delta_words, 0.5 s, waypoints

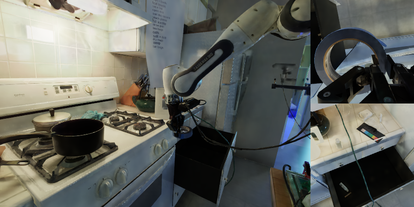R 133 313 735, 18 98 2, -66 14 -74, 17. Camera 328, 1 21 98, 100 -5 0

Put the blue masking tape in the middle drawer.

R right 122 down 136 away 135 cw 25 tipleft 2 close 17
